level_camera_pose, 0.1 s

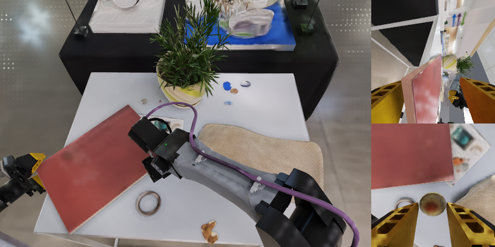R -90 643 249, -21 94 27, 83 2 56, 45. L -474 701 275, 54 24 81, 18 -97 16, 93. Camera 728, -3 86 51, 100 4 0
R477661312479594527583502556045 L382675319554524581518403516093

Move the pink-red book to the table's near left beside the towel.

R467663314481594528583500555038 L381677316554524581517403517093
